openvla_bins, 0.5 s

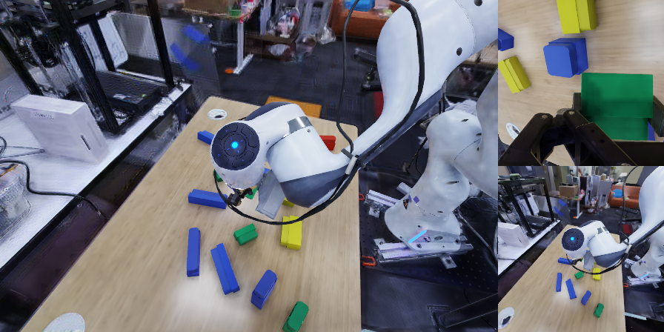R -5 50 674, 4 24 97, -46 87 -19, 63. Camera 686, 5 -69 -72

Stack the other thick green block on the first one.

134 161 93 143 104 147 69
